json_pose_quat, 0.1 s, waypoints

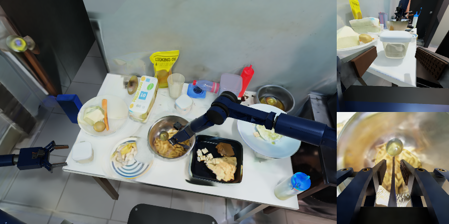R 460 49 78, 15 42 -89, 83 -55 -12, 29. L 320 497 49, 34 -92 -20, -94 -35 -1, 73. Camera 17 -1 931, 56 9 -82, 16 -99 0
{"right": {"position": [0.460, 0.049, 0.078], "rotation": [0.156, -0.863, -0.449, -0.170], "gripper": 0.029}, "left": {"position": [0.320, 0.497, 0.049], "rotation": [0.357, 0.635, -0.445, 0.521], "gripper": 0.073}}

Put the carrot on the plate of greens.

{"right": {"position": [0.460, 0.047, 0.095], "rotation": [0.154, -0.863, -0.452, -0.168], "gripper": 0.041}, "left": {"rotation": [0.356, 0.637, -0.445, 0.519], "gripper": 0.075}}
